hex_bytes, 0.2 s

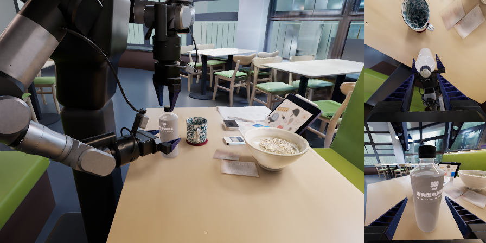R -52 384 778, 68 1 73, 73 -1 -68, 103. L -55 269 773, 1 100 1, 60 0 -80, 65. Camera 468, 0 39 92, 100 0 0

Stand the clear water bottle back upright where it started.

8287F36998008008000048067F86BD8088008045F4
